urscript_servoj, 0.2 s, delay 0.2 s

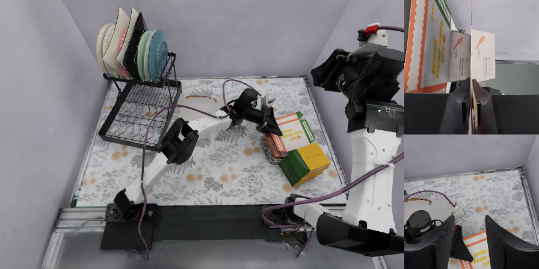R joints -12 65 86 -35 -15 7, 337 -326 425, 97 5 -23, 1 -98 -17, 39. L joints -50 152 128 4 54 -64, 297 -281 143, -25 -95 -20, -22 -15 96, 2. Camera -140 6 849, 52 3 -86, 2 -100 -2
servoj([-0.2105, 1.1272, 1.4964, -0.6087, -0.2606, 0.1298]) # right
rq_move(147) # right
servoj([-0.8738, 2.6594, 2.2406, 0.0665, 0.9447, -1.1149]) # left
rq_move(250) # left

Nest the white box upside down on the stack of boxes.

rq_move(148) # right
servoj([-0.8731, 2.6877, 2.2055, 0.1448, 0.9526, -1.1237]) # left
rq_move(254) # left
